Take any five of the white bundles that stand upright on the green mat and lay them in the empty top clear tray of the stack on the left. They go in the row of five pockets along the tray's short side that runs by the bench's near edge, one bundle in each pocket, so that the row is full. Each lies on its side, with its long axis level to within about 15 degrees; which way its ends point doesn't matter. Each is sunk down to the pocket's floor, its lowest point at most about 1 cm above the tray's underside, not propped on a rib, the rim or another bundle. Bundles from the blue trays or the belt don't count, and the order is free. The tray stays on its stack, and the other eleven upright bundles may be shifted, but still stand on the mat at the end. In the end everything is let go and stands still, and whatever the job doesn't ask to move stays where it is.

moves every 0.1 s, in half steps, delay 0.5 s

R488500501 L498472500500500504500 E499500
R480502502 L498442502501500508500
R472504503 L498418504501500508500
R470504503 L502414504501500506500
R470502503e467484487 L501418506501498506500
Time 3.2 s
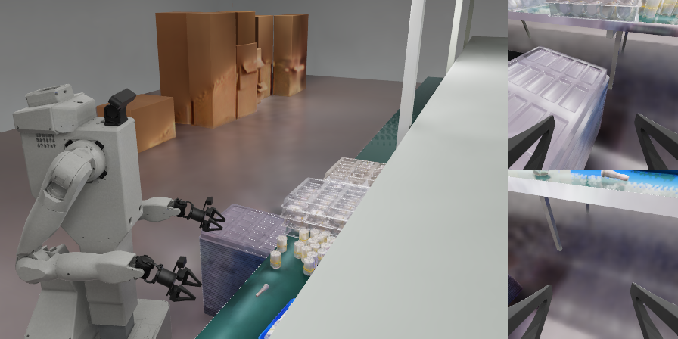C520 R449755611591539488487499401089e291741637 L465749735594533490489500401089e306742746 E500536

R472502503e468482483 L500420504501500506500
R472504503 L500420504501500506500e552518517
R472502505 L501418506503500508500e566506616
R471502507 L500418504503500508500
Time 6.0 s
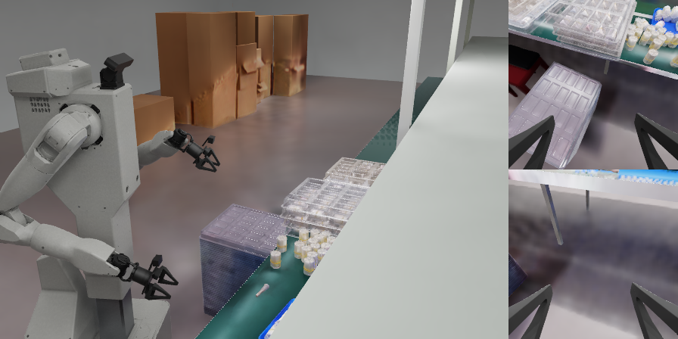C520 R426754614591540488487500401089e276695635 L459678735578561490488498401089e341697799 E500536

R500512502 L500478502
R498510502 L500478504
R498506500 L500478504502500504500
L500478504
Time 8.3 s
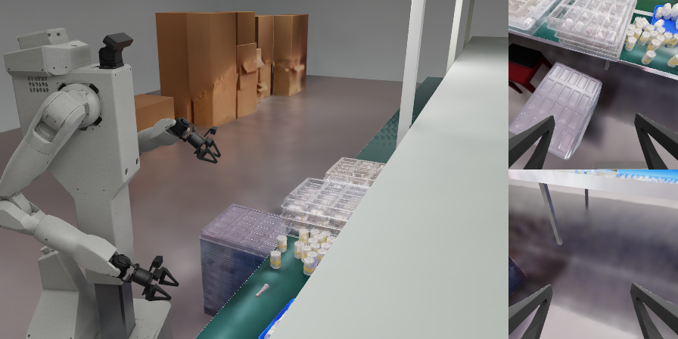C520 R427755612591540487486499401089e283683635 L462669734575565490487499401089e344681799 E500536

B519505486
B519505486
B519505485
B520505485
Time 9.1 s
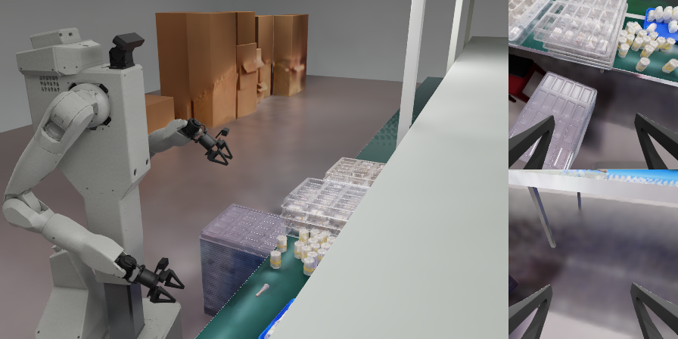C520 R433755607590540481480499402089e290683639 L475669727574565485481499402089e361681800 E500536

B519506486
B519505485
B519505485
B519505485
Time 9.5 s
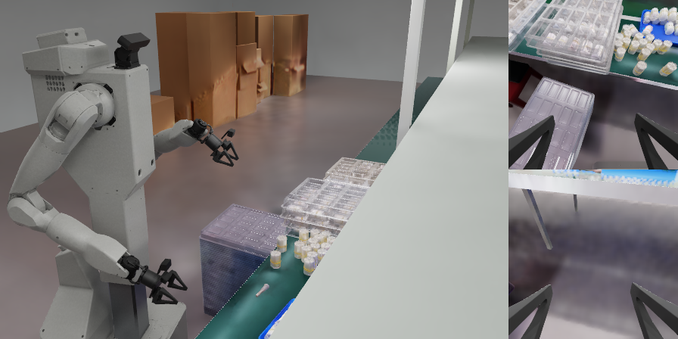C520 R435755605589540478477499403089e294683642 L481669724574565483478499402089e370681799 E500536

B519505485
B520505486
B520505486
B520505486
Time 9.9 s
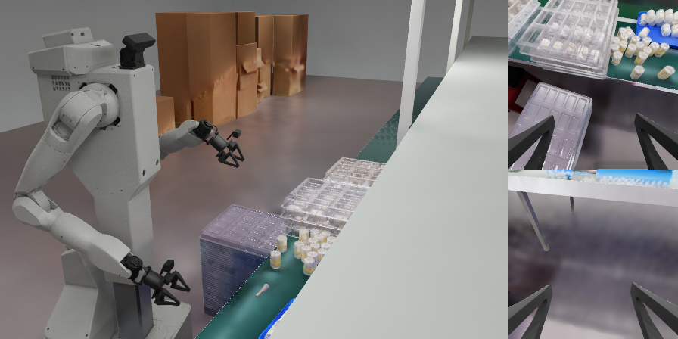C520 R438755603588540476474499404089e297683644 L487669720573565481475499403089e378681799 E500536

B519505485
B519505485
B519505485
B519506485
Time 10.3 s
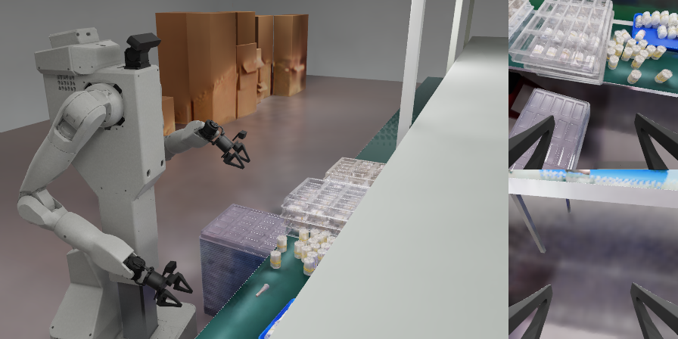C520 R440755601588540473471499404089e301683646 L493669716573565479472499404089e387681799 E500536

B519506486
B519506486
B519505486
B519505485
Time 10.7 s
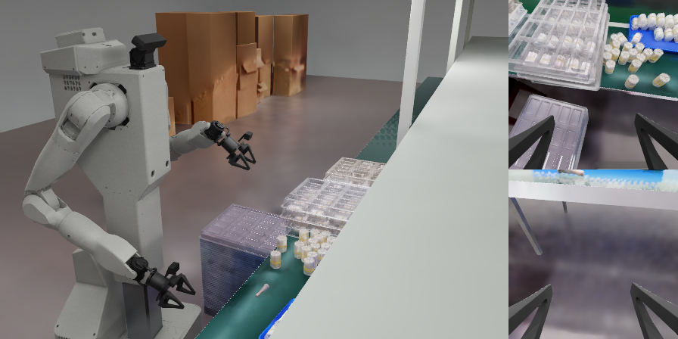C520 R443755598587540470468499405089e305683648 L499669712572565476469499405089e395681798 E500536

B520505485
B520505485
B520505485
B520505485
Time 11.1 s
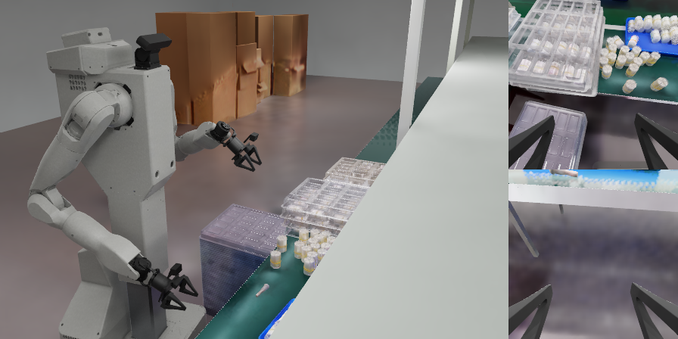C520 R445755596586540468465499406089e309683649 L505669708571565474467499406089e403681797 E500536

B519504485
B519504485
B519504486
B519504486
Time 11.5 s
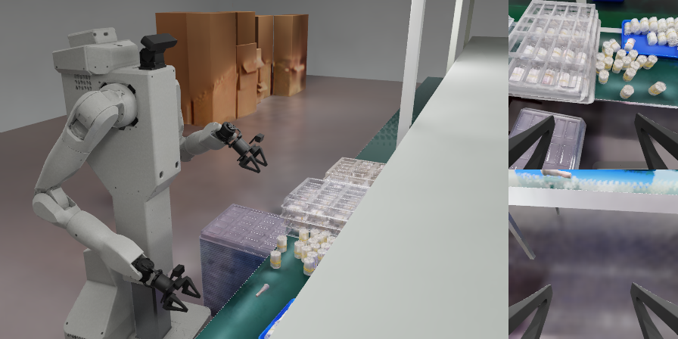C520 R447755593585540465462499407089e313683651 L511669704570565472464499407089e412681795 E500536

B520503485
B520503485
B520503485
B520503485
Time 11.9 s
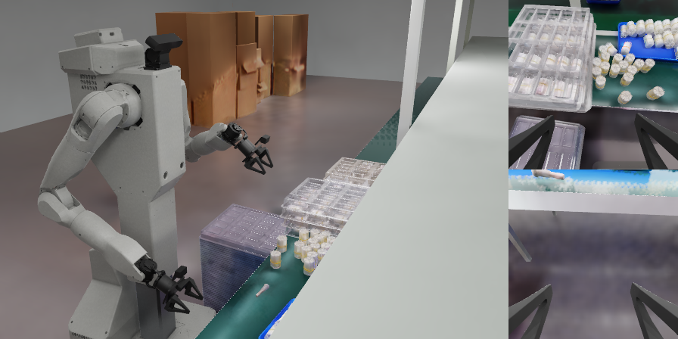C520 R449755591584540462459499409089e317683653 L516669699569565470461499408089e420681794 E500536

B515502490
B510501495
B506500498
hold
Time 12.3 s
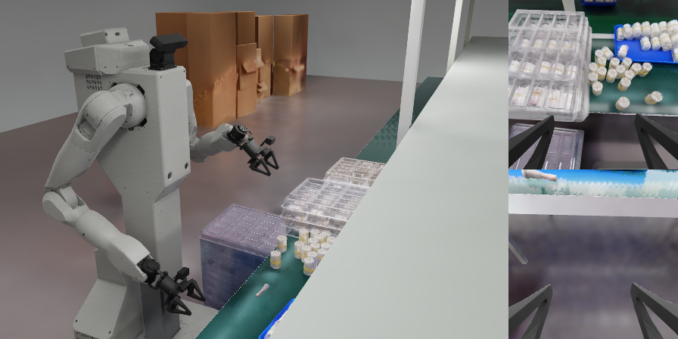C520 R451755588582540460456499410089e321683654 L521669694569565468458499409089e428681792 E500536

hold
hold
hold
L501506493502502504500
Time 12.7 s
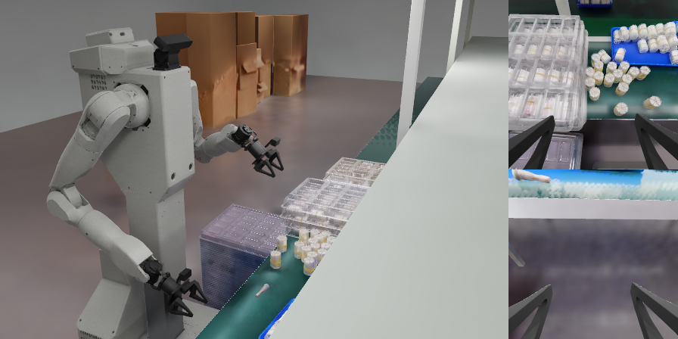C520 R453755587582540458455499411089e323683655 L525669691568565466456499410089e434681791 E500536

L501516488505504506500
L504530480510508513500
R502496499 L506532475515510517500
R504490498 L511536468518514520493
R503492501 L514538465521514521493
L517518479515508513500
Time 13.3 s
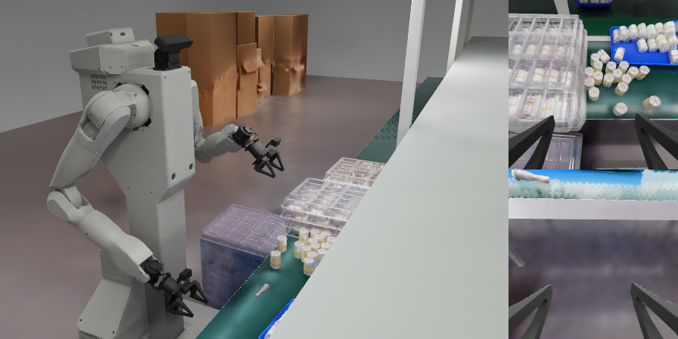C520 R453756587582540458455499411089e324682655 L525672690566567466455499411089e436679791 E500536

R498504501 L521514479515508513500
R498504501e525464492 L513530467518512520500e585428488
Re527466492 L508528470513512518500e578426492
R504504503e518480496 L526526476516510515493e594436489
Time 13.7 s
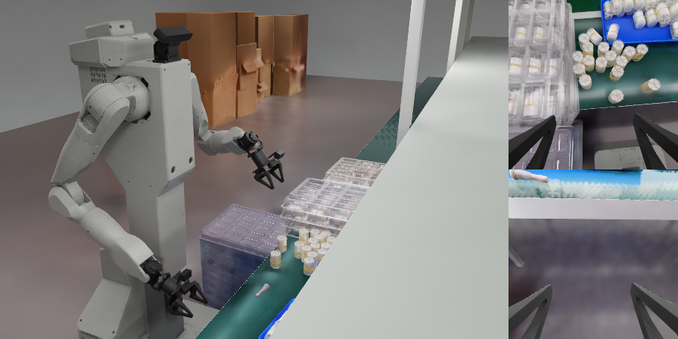C520 R453755586582539458454499411089e327676653 L523684683551580468446501416082e445669792 E500536

R499510503 L526538470519512517493
R498514501 L518532472516508515500e606422481
R497506499 L520540466518510520500e621422465
L525552459522514523500e646420449
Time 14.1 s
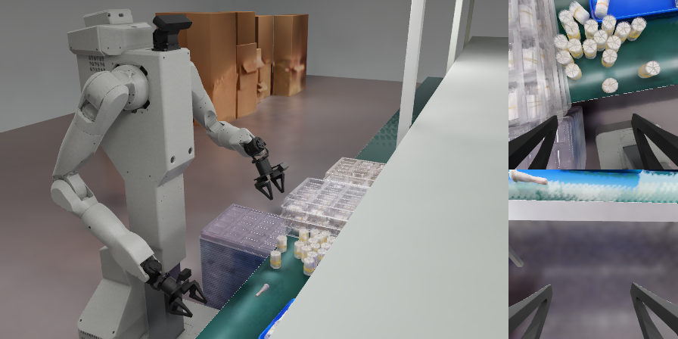C520 R453754585581540458454499411089e331670652 L523691678538588472439501421082e458657790 E500536

L527548468520512519500e633432453
R498508501 L528564460525516524492e634440432
R498508501 L527574454527518529492e642434413
R498506501 L530562460525516526500e640428416
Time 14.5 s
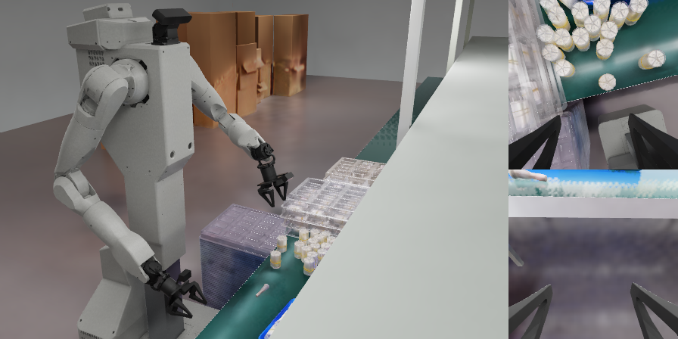C520 R452756586581541458454499411089e334667651 L524696673529593477434502425075e471648787 E500536

L530566461525516524500e630430414
L528566460522516523500e618436413
L528566465520514519500e605442417
L531558472517510516500e592448423
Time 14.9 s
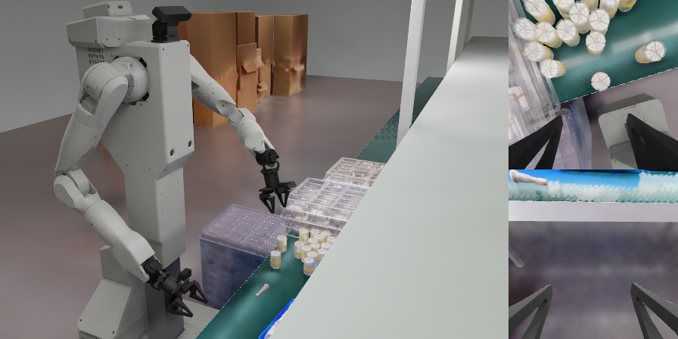C520 R453755586581540458454499411089e334666651 L524703670519597483430501429067e483641782 E500536

L531548477514508511500e579452434
L528534480511506508500e567456444
L526520481506504504500e554462455
L523504483e541468470
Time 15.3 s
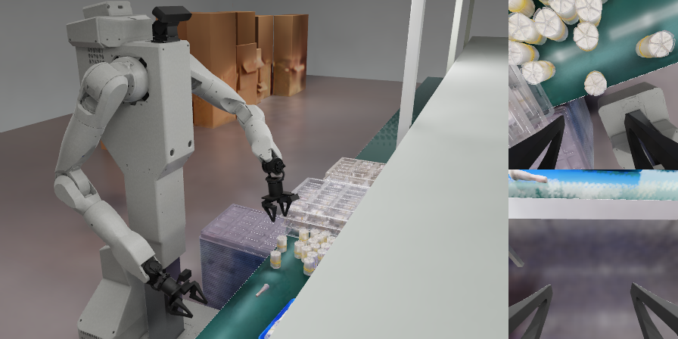C520 R453756586582540458454499411089e335666651 L524711666510599489426500433067e494636775 E500536

L516496483
L508500489
L498510492e524478486
L496512495e530472484
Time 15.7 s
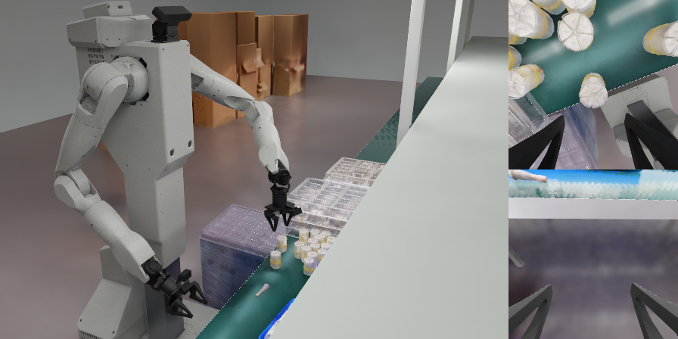C520 R453756586581540458454499411089e335666651 L526720665502600496423499436067e503630768 E500536

L504500494
L519482484
L510488489
L499498494
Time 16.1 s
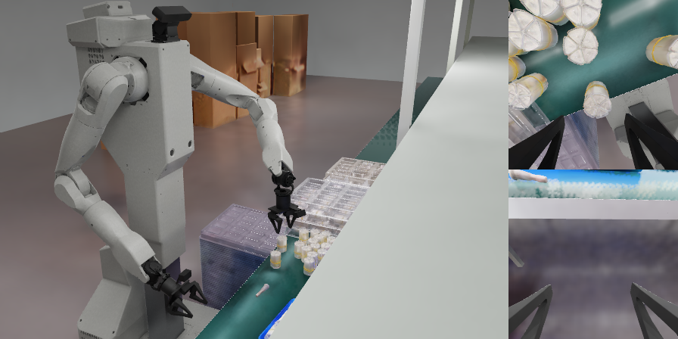C520 R453756586582540458454499411089e335666651 L528722663503600496423499436067e507626764 E500536

L496500495
L496500495
L496500497
L499498498
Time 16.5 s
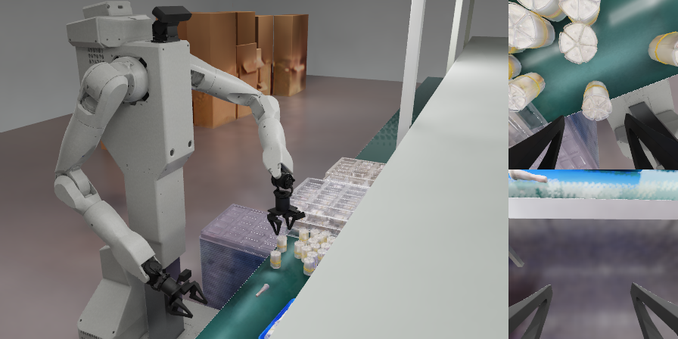C520 R453756586582540458454499411089e335666651 L529721663503600496423500436067e509624763 E500536

hold
hold
hold
hold
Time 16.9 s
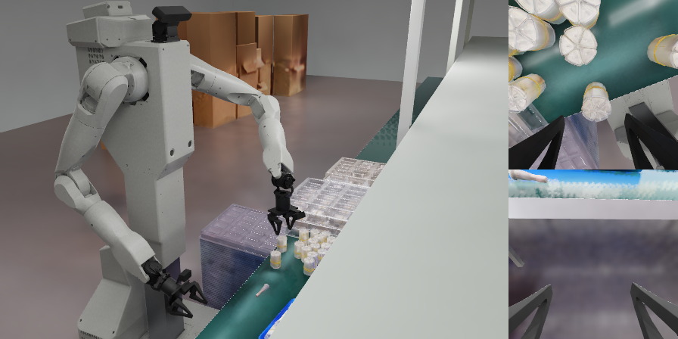C520 R453756586582540458454499411089e335666651 L528721662503600495423499436067e509624763 E500536

hold
L495512503501502502500
L491526504
L491534504
L490534502e500502487
L496526500e503500488
L501514497
L510502493
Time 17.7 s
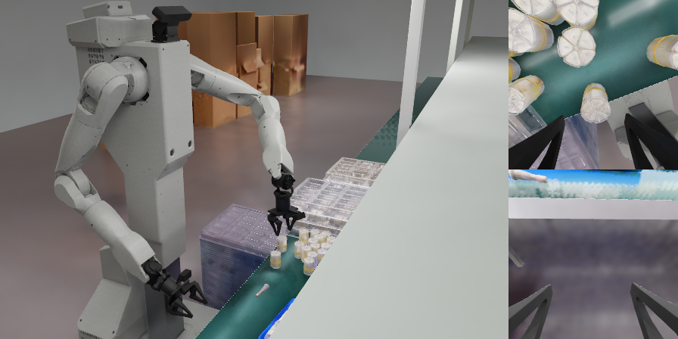C520 R453756586582540458454499411089e335666651 L528723663503600495423499437067e509624762 E500536

L505506496
L502510499
L502510499
L497512499500500500489
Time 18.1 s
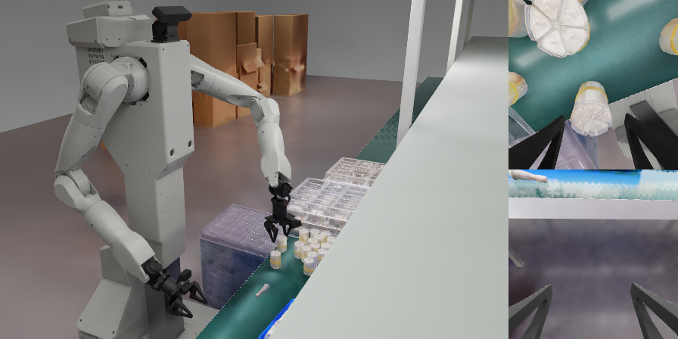C520 R453756586582540458454499411089e335666651 L526731664502600497422499437067e509626761 E500536

L496510500500500500489
L496506500501500502467
L498500501501500502473
L500498500500500500485
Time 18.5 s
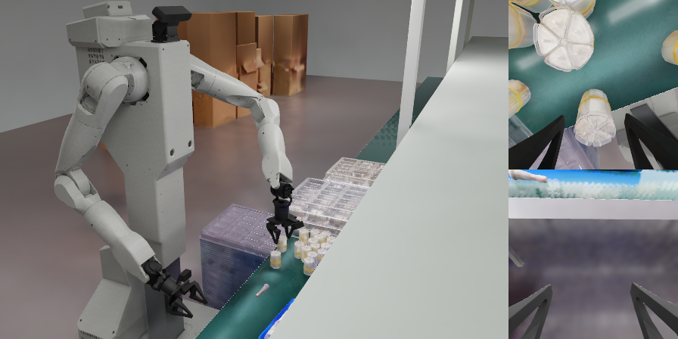C520 R453756586582540458454499411089e335666651 L528732663503600496423499437067e509626760 E500536

L500498500500500500489
L500498500500500500489
L498498501500500500489
hold
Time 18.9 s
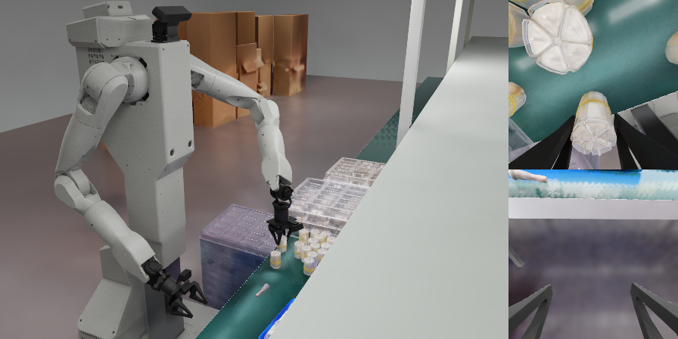C520 R453756586582540458454499411089e335666651 L527734663503600496423499437040e508627759 E500536

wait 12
L504482500498498496490
L508466498495498494490
L513440498490496487490
L523420502485492483490
L532402527481490478490
L542394551478490473490
L549396581479490470490e465448623
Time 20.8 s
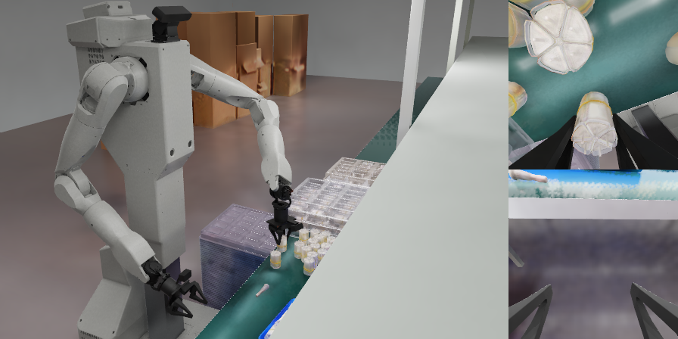C520 R453756586582540458454499411089e335666651 L526732663504600495423500437040e508626761 E500536

L550402596480488472490e454446628
L547406604479488470490e446438629
L540412612480488472490e439430628
L541420605481488474490e441432614
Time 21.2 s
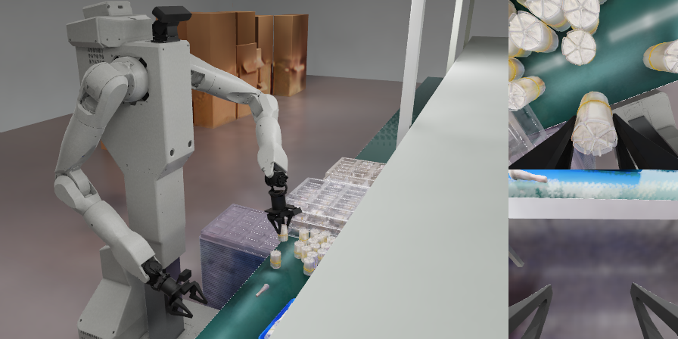C520 R453756586582540458454499411089e335666651 L529716665518597482426501433040e506621773 E500536

L544428599481490474490e443434600
L542438593482490475490e446438587
L525462568491492485490e462456556
L522476560492494488490
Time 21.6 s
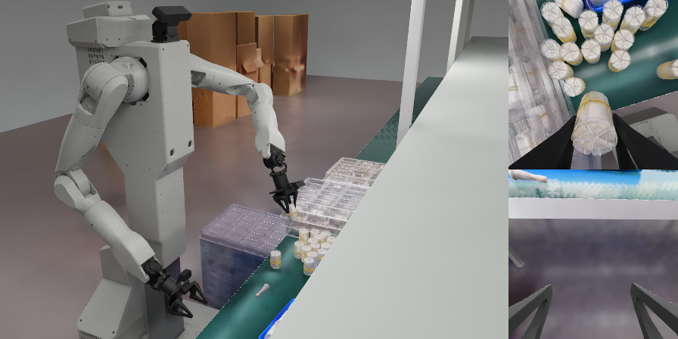C520 R453756586582540458454499411089e335666651 L537702679535590473431505428040e500612792 E500536

L525476552489496485490
L529474566488494484490
L525484561495494489490
L524490560495494489490
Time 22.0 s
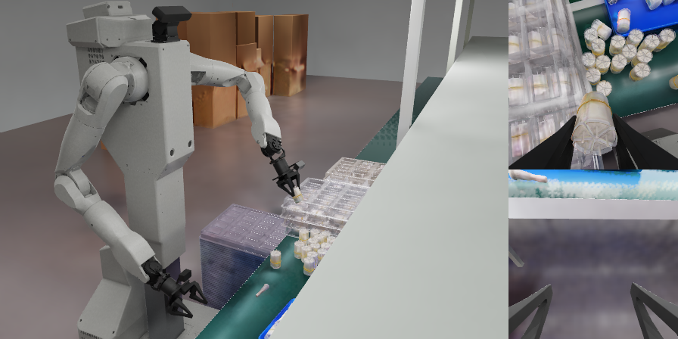C520 R453756586582540458454499411089e335666651 L544691695549580466437506423040e491602807 E500536

L527488558489496485490
L531490571488494484490
L526494565495494489490
L527494562495494489490
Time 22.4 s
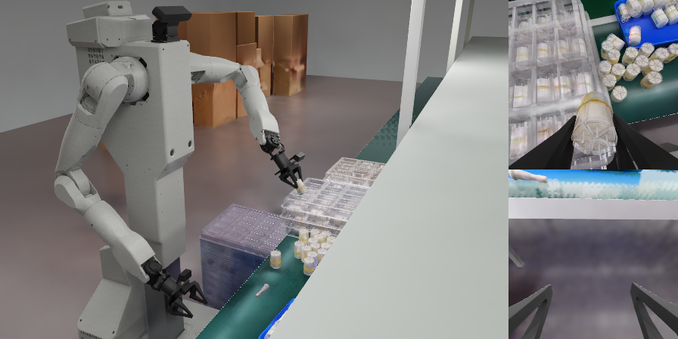C520 R453756586582540458454499411089e335666651 L548688705557573462440506420040e485596815 E500536

L530490559489494485490
L533490571488494484490
L523496562495494489490
L525494563495494489490
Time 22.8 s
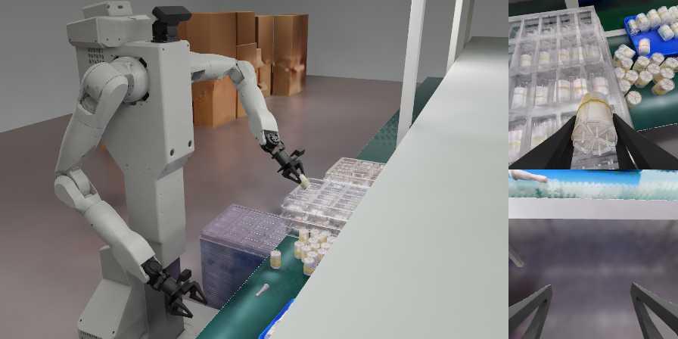C520 R453756586582540458454499411089e335666651 L553687716565565459443505418040e480591820 E500536

L530488559491496485490
L534488568490494483490
L525494559495494489490
L525494557493496490490
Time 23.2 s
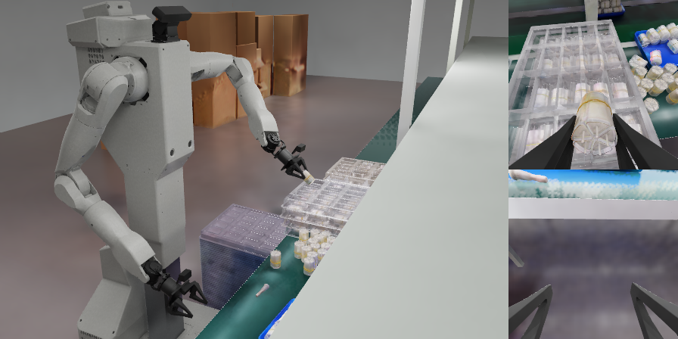C520 R453756586582540458454499411089e335666651 L558686727571555457446504416040e476588823 E500536

L529488557489496485490
L534490568489492485490
L525496559495492489490
L520504543496496491490
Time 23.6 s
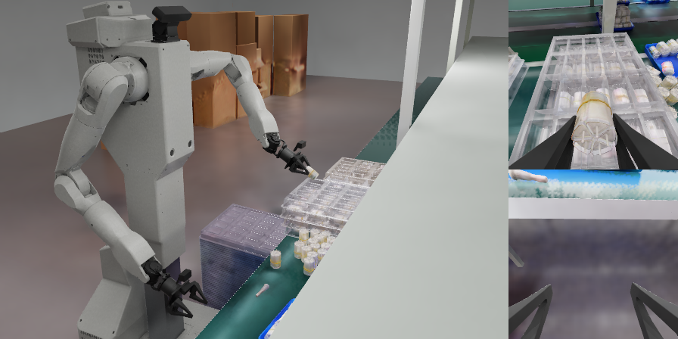C520 R453756586582540458454499411089e335666651 L563685738577545456449503414040e474586824 E500536

L517510532494498492490
L515516528495498494490
L513516523496498495490
L511510515496498495490
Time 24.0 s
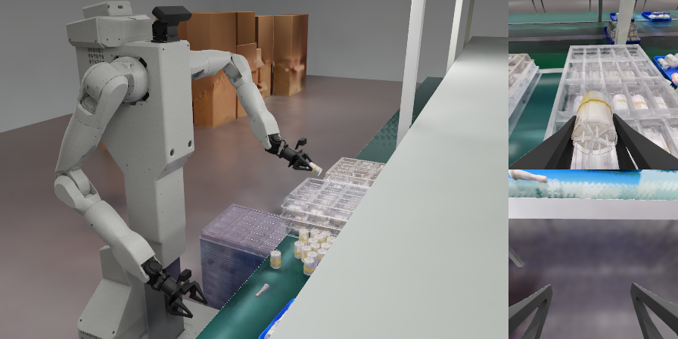C520 R453756586582540458454499411089e335666651 L568684748583535456452501412040e473585825 E500536

L510506511496498495490
L508506507
L506502504
L504504500
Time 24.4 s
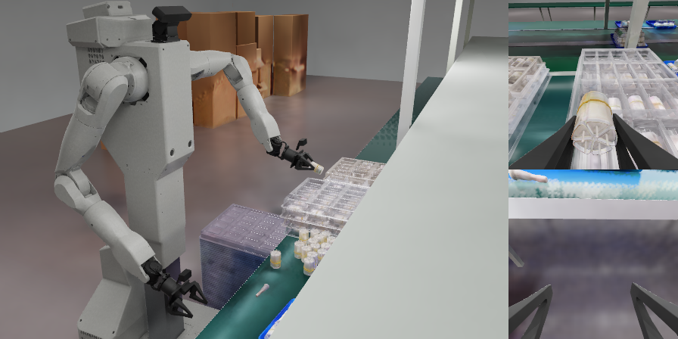C520 R453756586582540458454499411089e335666651 L571687755585530456453500412040e473586825 E500536

L503506496
L502512495
L502510495
L502502495
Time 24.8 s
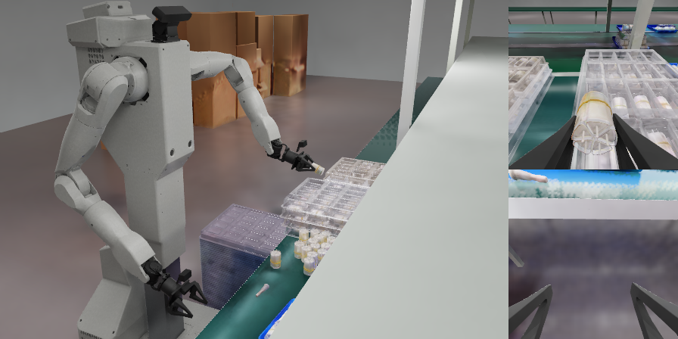C520 R453756586582540458454499411089e335666651 L572689757585528456454500411040e474588824 E500536

L503496496
L504494498e494506501
L504494498e494506501
hold
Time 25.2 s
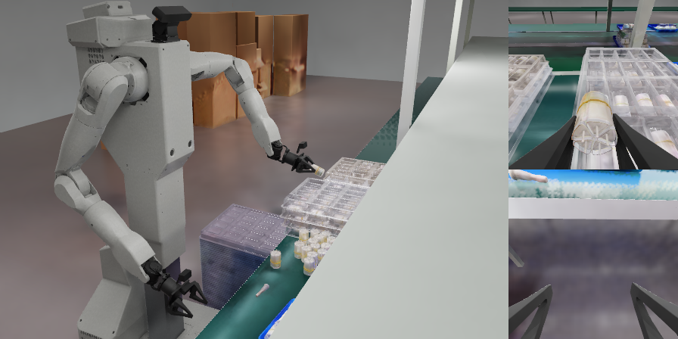C520 R453756586582540458454499411089e335666651 L572691757585527456454500411040e474589824 E500536

L491508504
L500498500
L511486495
L511486495
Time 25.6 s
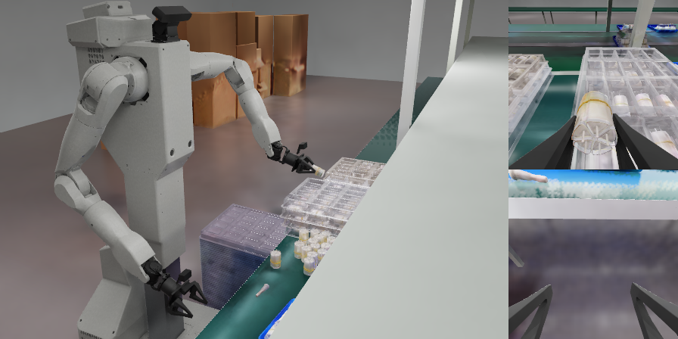C520 R453756586582540458454499411089e335666651 L573689756586526456455499411040e474590823 E500536

hold
L495506503
hold
hold
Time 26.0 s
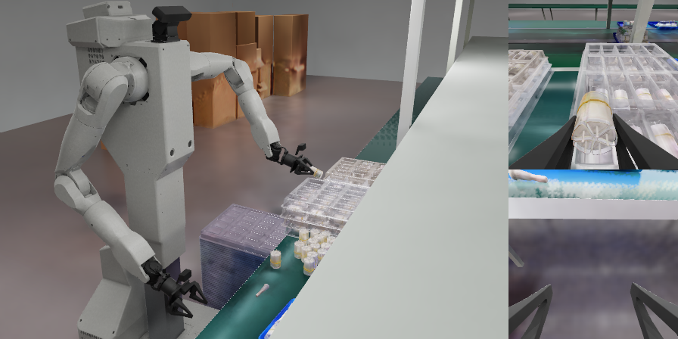C520 R453756586582540458454499411089e335666651 L572691757586527456455499411040e474590824 E500536

L501496497
L501496497
L502506495499502498490
L502516495
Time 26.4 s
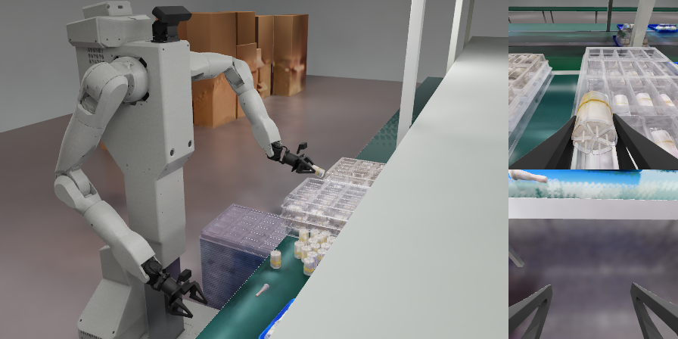C520 R453756586582540458454499411089e335666651 L572691757586527456454500411040e474591823 E500536

L502526495
L499526494
L498522496
L497512499
L499508503
L501508502
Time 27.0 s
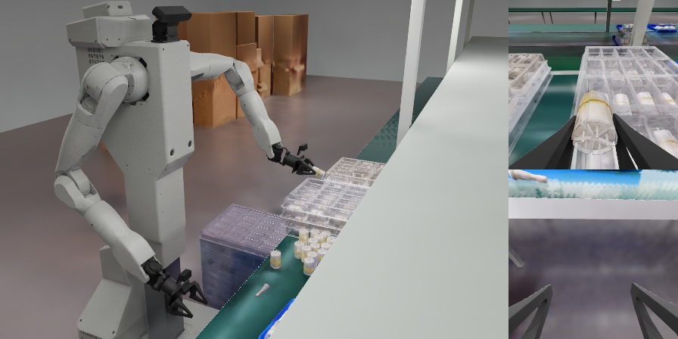C520 R453756586582540458454499411089e335666651 L573694756585527455454500411040e474593822 E500536

L499512503
L498512501
L497512499
L500510500
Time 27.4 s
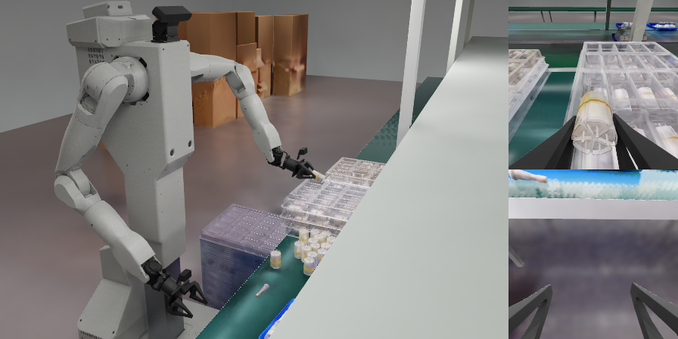C520 R453756586582540458454499411089e335666651 L572697755585527455453499412040e475596821 E500536

L499504503499500498519
L499500503499500498518
L499500503500500500514
hold
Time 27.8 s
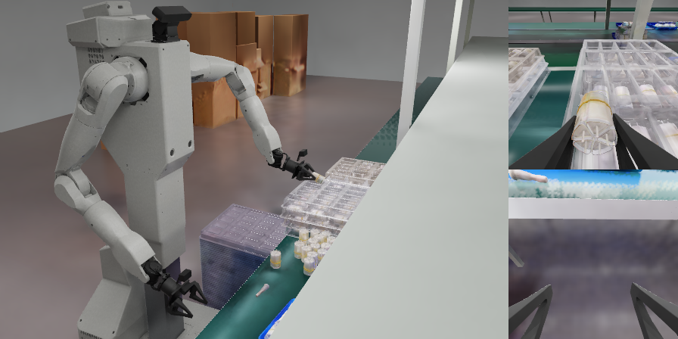C520 R453756586582540458454499411089e335666651 L572700756585527455453500412040e476597820 E500536

hold
hold
hold
hold
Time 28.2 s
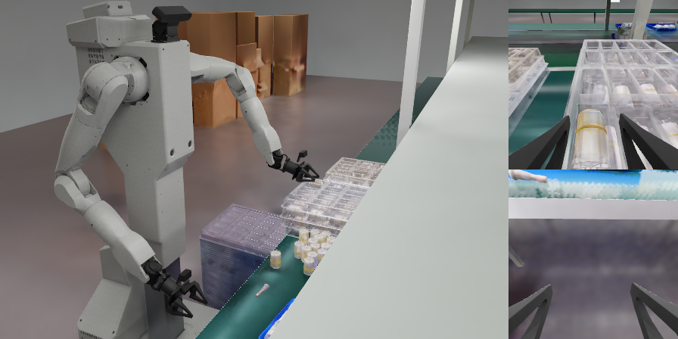C520 R453756586582540458454499411089e335666651 L573700756585525455453500412056e476598820 E500536

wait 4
R502496499
hold
L498488496
L497476495
L495458489502502504507
L498440490504502503507
L494448469507502506505
L489466448510502511500
L479482423509506514500
L486486442503506507500
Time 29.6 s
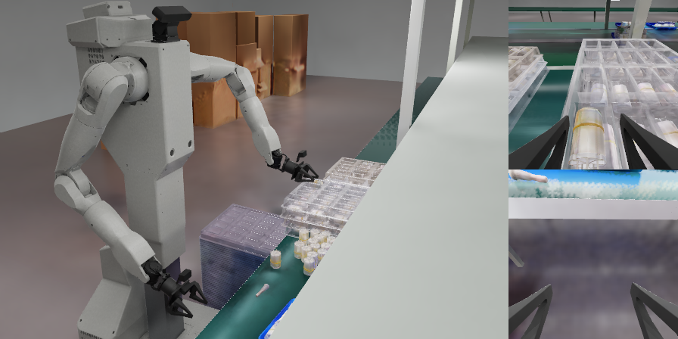C520 R453756586582540458454499411089e335666651 L570699754584528454452499412059e475596821 E500536

L490486450505502506500
L484492443510502511500
L476488421509506514500
L488482437503506507500
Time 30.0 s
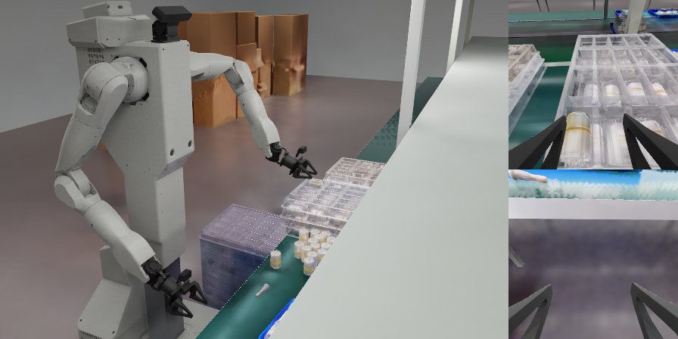C520 R453756586582540458454499411089e335666651 L567695747581539455451501413063e474591823 E500536

L490486441504504509500
L484492439510504513500
L479488423509504514500
L487482435502504508500
